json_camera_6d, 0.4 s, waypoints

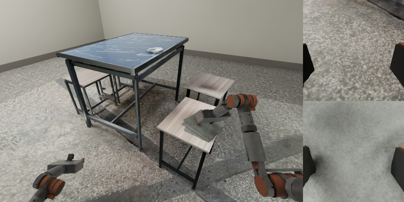R 311 124 848, -7 44 90, 99 -7 12, 72. L -453 360 866, -1 13 99, 100 -3 1, 72. Base. Camera 601, 0 -83 -56
{"right": {"position": [0.311, 0.124, 0.848], "rotation": [-0.117, -0.897, 0.426, 0.990, -0.073, 0.118], "gripper": 0.072}, "left": {"position": [-0.453, 0.360, 0.866], "rotation": [-0.028, -0.992, 0.125, 1.000, -0.027, 0.011], "gripper": 0.072}, "base": [0.000, 0.000, 0.000]}

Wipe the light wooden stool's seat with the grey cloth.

{"right": {"position": [0.326, 0.113, 0.864], "rotation": [-0.117, -0.897, 0.427, 0.990, -0.073, 0.117], "gripper": 0.072}, "left": {"position": [-0.453, 0.360, 0.866], "rotation": [-0.028, -0.992, 0.126, 1.000, -0.027, 0.011], "gripper": 0.071}, "base": [0.000, 0.000, 0.000]}
